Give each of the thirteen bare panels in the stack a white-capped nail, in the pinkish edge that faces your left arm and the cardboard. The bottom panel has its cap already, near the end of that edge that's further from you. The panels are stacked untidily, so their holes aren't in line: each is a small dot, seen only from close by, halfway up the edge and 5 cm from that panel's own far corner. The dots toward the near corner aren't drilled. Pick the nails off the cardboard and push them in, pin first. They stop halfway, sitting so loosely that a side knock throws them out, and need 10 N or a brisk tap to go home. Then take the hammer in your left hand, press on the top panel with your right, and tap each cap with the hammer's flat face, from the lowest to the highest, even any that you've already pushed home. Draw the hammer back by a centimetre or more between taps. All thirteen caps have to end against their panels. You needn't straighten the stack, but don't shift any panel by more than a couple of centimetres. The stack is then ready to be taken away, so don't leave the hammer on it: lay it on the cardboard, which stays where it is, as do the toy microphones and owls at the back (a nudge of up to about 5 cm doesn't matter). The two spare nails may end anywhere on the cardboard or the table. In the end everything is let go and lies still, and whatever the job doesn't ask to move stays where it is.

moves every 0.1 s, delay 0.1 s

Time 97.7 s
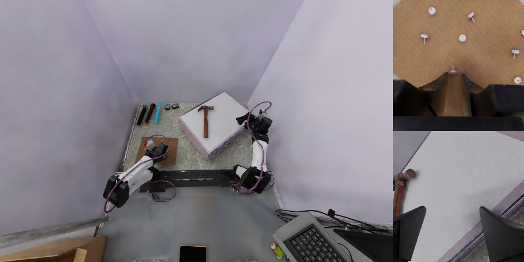C560 R591683380483533593586552497087 L424739332450569552574502568022

L499500499501496499500
L498499497501493498500
L498499497501493498500
L498499497500495499500
L499499497500497500500
L499498498
L498503499
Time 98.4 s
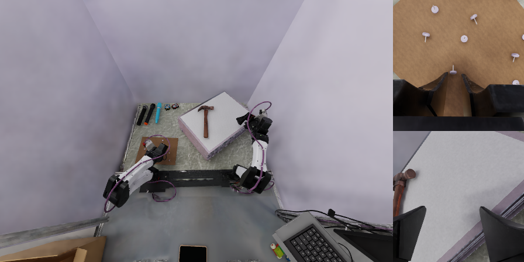C560 R591683380483533593586552497087 L424739332448569551570499572022

L496508500
L497510501
L497511501
L500508501
L501505501
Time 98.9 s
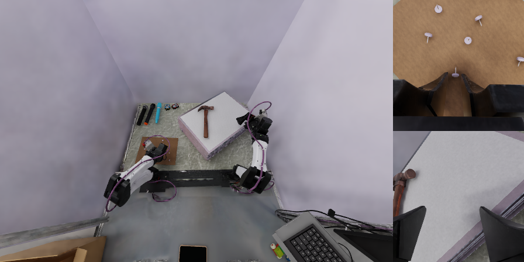C560 R591683380483533593586552497087 L423741332447569550568500573022

L501503501
L501503500
L501503499
L501504499
L501503499
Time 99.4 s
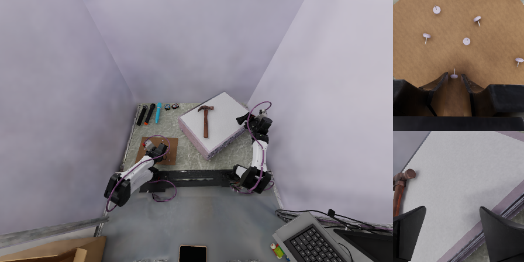C560 R591683380483533593586552497087 L423741333447568550568499573022

L501503499
hold
hold
hold
hold
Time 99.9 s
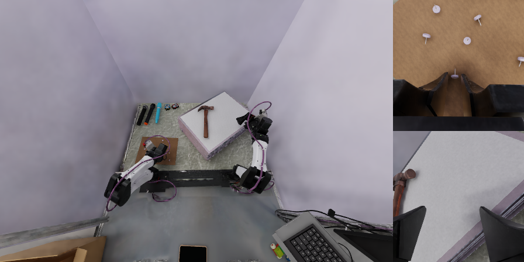C560 R591683380483533593586552497087 L423742333447568550569500572022

L502500499
L502500498
L502500498499500499494
L502500498499500499494
L501500498499499499489
L501500498499500499491
L501500498499499499492
L500500497499500499494
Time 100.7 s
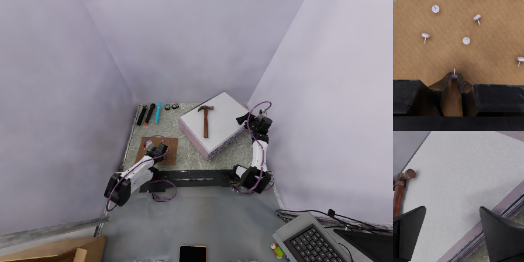C560 R591683380483533593586552497087 L423742333447568551569500572010

L501500497499500499495
L501500498499500499495
L500492497498500500504
L498484496497501501500
L505464509501507502500
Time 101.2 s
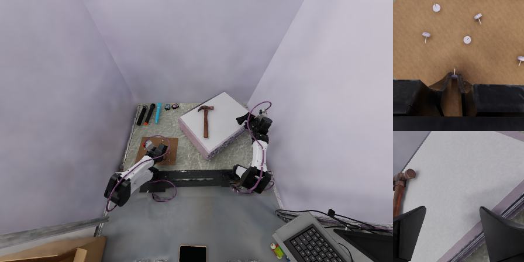C560 R591683380483533593586552497087 L423741331447570548569502572010

L513446526507514502500
L530441543513529503500
L542446551515542506500
L550457552517551508500
L555460555519555508500
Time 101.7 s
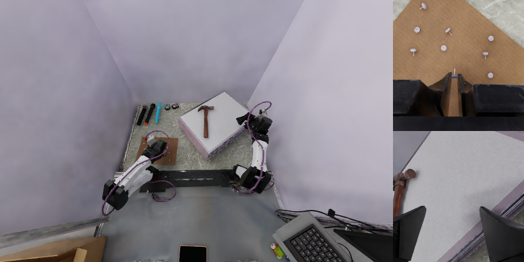C560 R591683380483533593586552497087 L432726341465565568588498548010

L557461555523556506500
L558465553525556505500
L554470550526554504500
L553470549528553503500
L551472547529552501500
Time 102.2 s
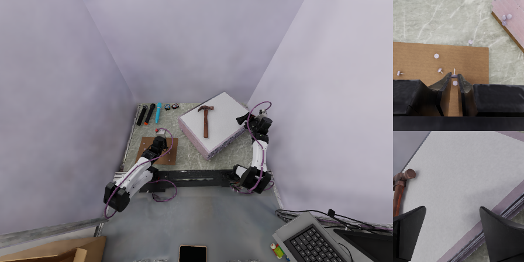C560 R591683380483533593586552497087 L448721356511552584599497489010

L551473544530551500500
L550478541529551498500
L550478538529551496500
L545488538524546495500
L540492540521541494500
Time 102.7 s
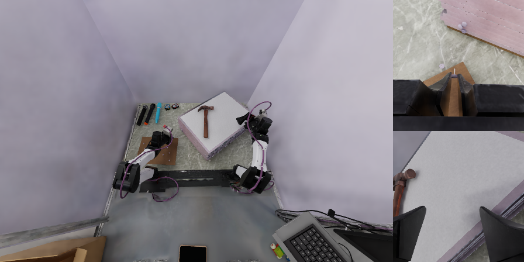C560 R591683380483533593586552497087 L461730366555546570581494441010

L533485540519530494500
L527480537519520495500
L524474530518512496500
L523474528517508497500
L521475525515506498500
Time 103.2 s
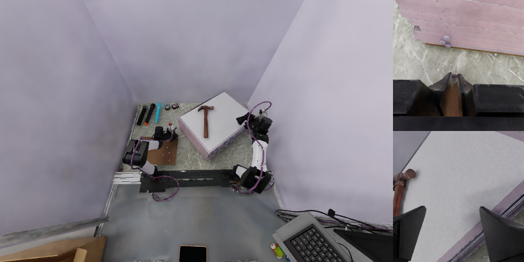C560 R591683380483533593586552497087 L470734375571541558566492425010

L519476523514504498500
L514476521513503498500
L510478520512501498500
L507479519512500498500
L506479518511500498500
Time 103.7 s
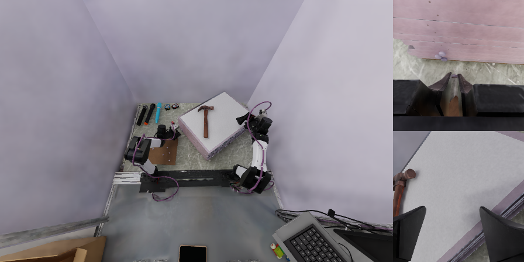C560 R591683380483533593586552497087 L474734377573539556563494422010

L505479517511500498500
L504479516511500498500
L504480516511500499500
L504481515510500499500
L504482514510500499500
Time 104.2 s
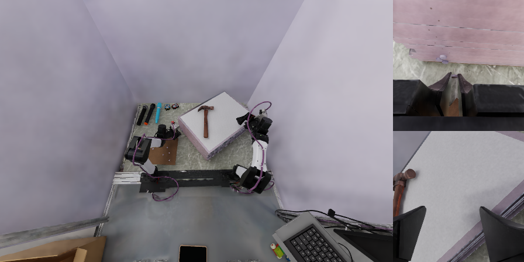C560 R591683380483533593586552497087 L475732379573537557563496422010

L502485511508500499500
L501491506506500499500
L500496503503500500500
hold
hold
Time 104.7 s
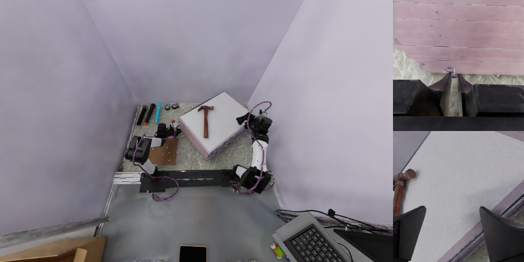C560 R591683380483533593586552497087 L475728382574532560563501422010

L500502499
L499502499
L500502499
L500502499
L500502499
L500502499
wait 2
L501501500
L503500500
L503500501
L502500501
hold
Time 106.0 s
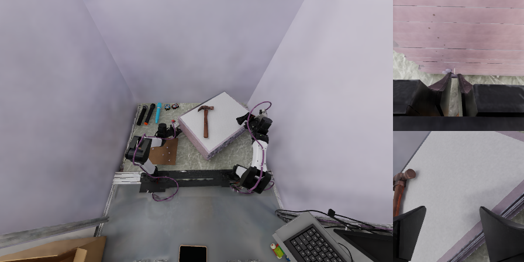C560 R591683380483533593586552497087 L476728382574532559562502422010

hold
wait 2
L502501502
L504500504
L504500503
L503500501
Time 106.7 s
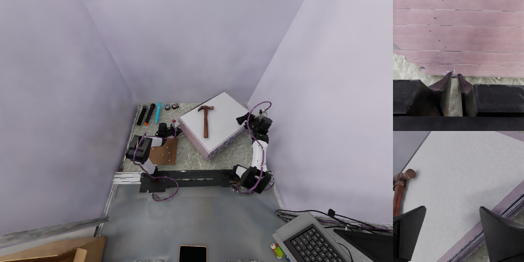C560 R591683380483533593586552497087 L477728383574533559562502422010

hold
hold
hold
L504500503500500499490
L508500506
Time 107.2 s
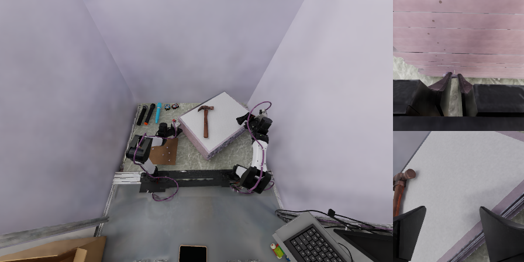C560 R591683380483533593586552497087 L477729383574533559562502422010

L511500509
L512500510
L511500509
L500500500500500500491
L500500500
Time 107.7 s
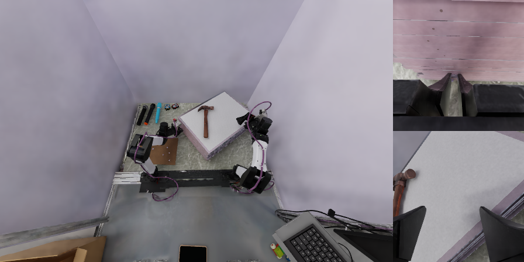C560 R591683380483533593586552497087 L478729384574533559562501421010

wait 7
L500500500500500500514
L500500500500500500510
L500500500500500500509
L502501498
L502501498
L502501498
L502501498
L502500498
L499499495
L495497491
L478496487496492504500
L460495484492483508500
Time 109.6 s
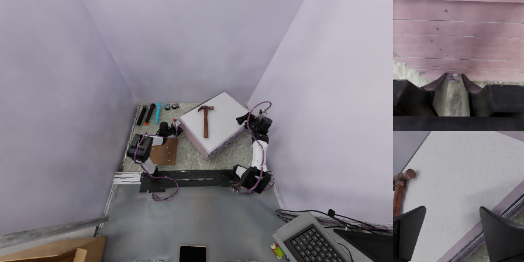C560 R591683380483533593586552497087 L478729384574533559562500422020

L453492480488473512500
L450492481485465515500
L454500478479461515500
L456508476474459515500
L458507476472458513500
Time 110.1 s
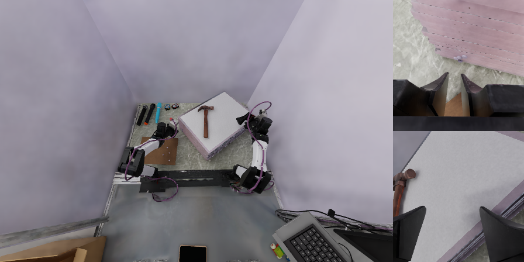C560 R591683380483533593586552497087 L467723377549551571582500443020

L456502479473456512500
L456500477472455510500
L456501474471454508500
L456505471469453506500
L457511468466453504500
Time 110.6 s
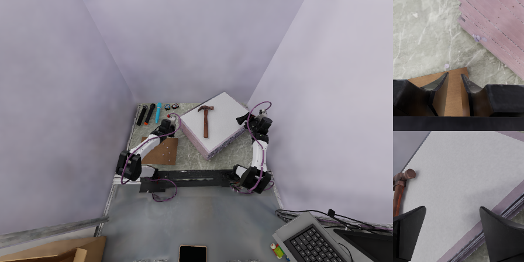C560 R591683380483533593586552497087 L459720372514575565599495485020

L457517465464454501500
L457517464463454498500
L456516465465453495500
L459516465465454493500
L462517467469457490500
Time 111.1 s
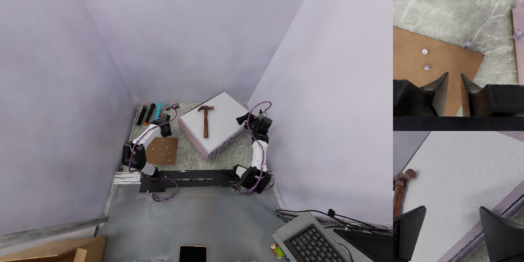C560 R591683380483533593586552497087 L447726365494595531592493538020

L464517472473460489500
L470521479481470492500
L478524487488479495500
L488526487492488498500
L492528483493493500500
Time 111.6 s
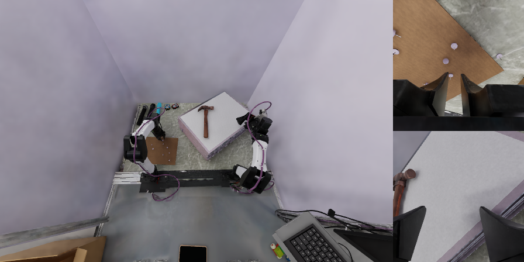C560 R591683380483533593586552497087 L437733362499600508573495568020

L494525481493496501500
L493519483493497502500
L492512488495497503500
L492508489496497503500
L491506488496498503500
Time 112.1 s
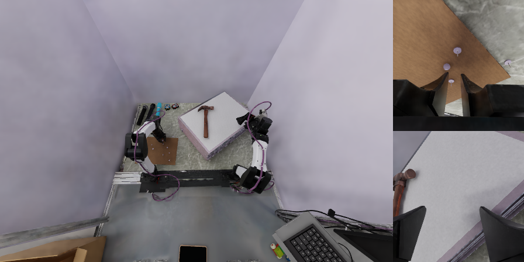C560 R591683380483533593586552497087 L438738359500600505572497570020

L491506487496498503500
L491506487495498503500
L491506486495498503500
L492504488496498503500
L493503491497498503500
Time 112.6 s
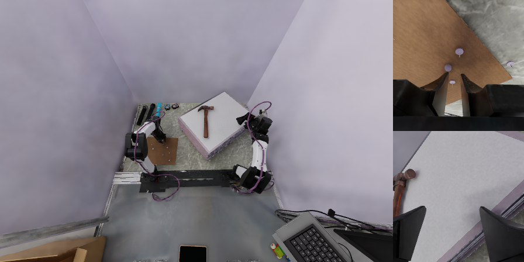C560 R591683380483533593586552497087 L437740358500600503571498570020

L495500495498499502500
L497499497
L498498498
L499498498
hold
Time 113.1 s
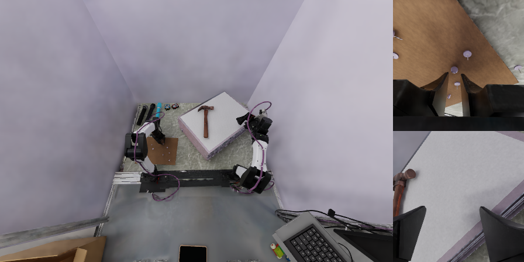C560 R591683380483533593586552497087 L436740356498600501570501571020

hold
L501498501
L501498502
L501498502
L501499503
L501499503
L501499503
L500503504
L500509506
L500510506
L500512505
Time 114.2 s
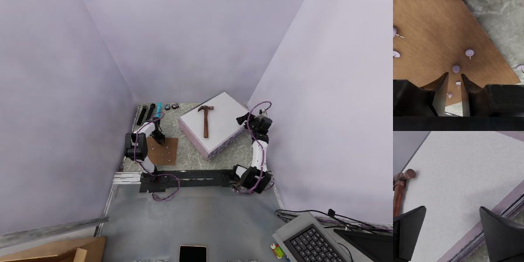C560 R591683380483533593586552497087 L436740356498600500570501571020

L500511504
L500510503
L500509501
L500509500
L500508500
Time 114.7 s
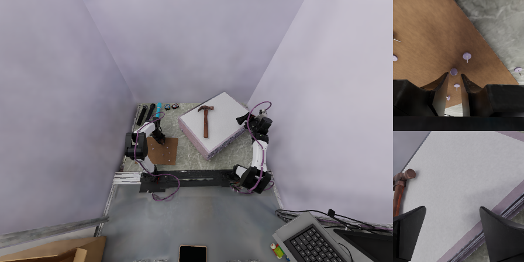C560 R591683380483533593586552497087 L436741357498600501570501571020

L500508499
L500508499
L500506498
L500503499
hold
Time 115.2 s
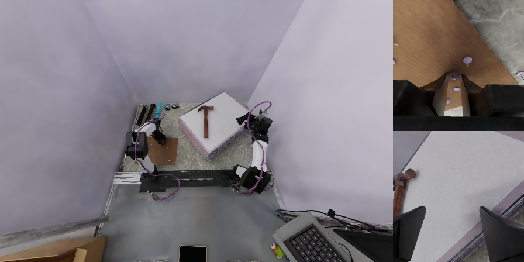C560 R591683380483533593586552497087 L436743357498600501570501571020

hold
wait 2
L500499499500500500494
L500499499500500500494
L500499499500500500490
L500499500500500500492
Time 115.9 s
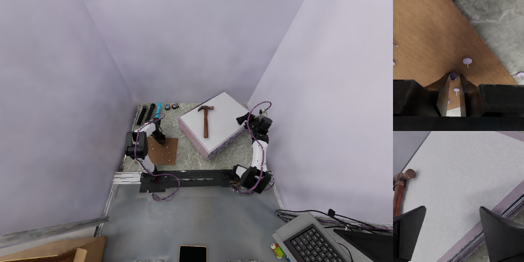C560 R591683380483533593586552497087 L436743357498600501570501571013

L500499500500500500493
L500499500501500500494
L500500500501500500495
L500500501501500500495
L500500500500500500504
hold
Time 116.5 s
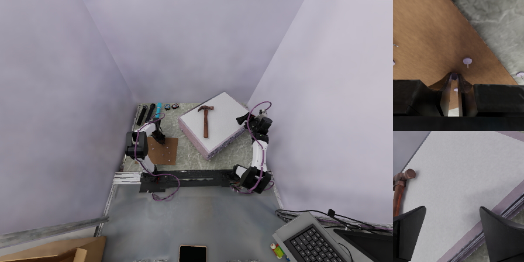C560 R591683380483533593586552497087 L436743357498600501570501571010

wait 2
L500495499500499500500
L501490498499497500500
L501483500500482500500
L502476503501467500500
L501476504501448499500
L499479505502434499500
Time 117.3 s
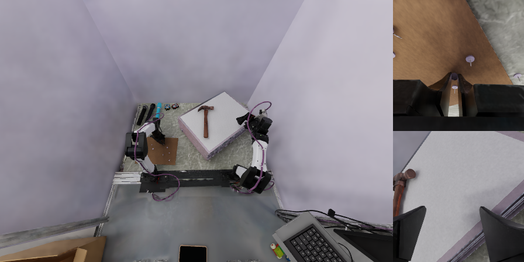C560 R591683380483533593586552497087 L436741357498600500554501584010

L498487505503438499500
L498495503503446499500
L500505498500464499500
L500510498500478499500
L500510500500488500500
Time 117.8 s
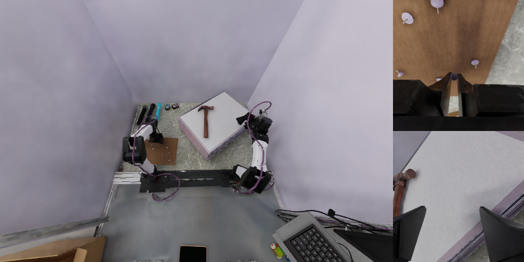C560 R591683380483533593586552497087 L435740356498600499500501600010

L500508500500493500500
L500505502500496500500
L500503503
L501503502
L501502501
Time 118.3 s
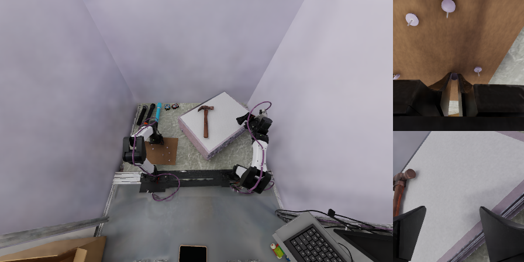C560 R591683380483533593586552497087 L435742356498600500496500600010

L500502500499498500519
L500502500499499500519
L501502501499499500516
L500501501
L500501501
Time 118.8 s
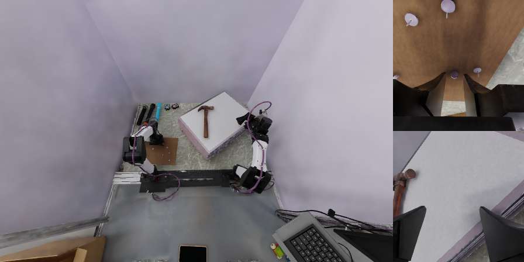C560 R591683380483533593586552497087 L435743356498600499495501600028

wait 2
L500494500
L500490499
L500479499499501500500
L500469498499502500500
L497460500501514504500
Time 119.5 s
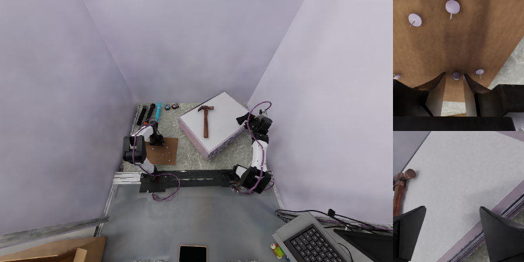C560 R591683380483533593586552497087 L435741355498600497495503600028

L494457500502527507500
L493465500503543511494
L493474503505555514494
L496483504507563516494
L496485506509567517500
